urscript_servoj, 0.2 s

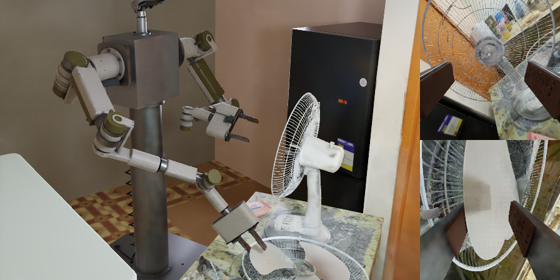R joints -34 69 -64 23 36 -30, 658 -184 107, 67 16 -73, 69 23 68, 44. L joints 63 71 -113 55 97 -45, 434 140 411, 99 8 -14, -3 -74 -67, 84. Camera 1333 -1477 1042, -53 78 -34, 83 56 0
servoj([-0.5960, 1.2017, -1.1237, 0.3953, 0.6326, -0.5185]) # right
rq_move(122) # right
servoj([1.0981, 1.2467, -1.9640, 0.9668, 1.6875, -0.7866]) # left
rq_move(1) # left

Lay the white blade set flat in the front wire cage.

servoj([-0.5668, 1.2018, -1.1137, 0.5532, 0.6639, -0.6368]) # right
rq_move(119) # right
rq_move(0) # left
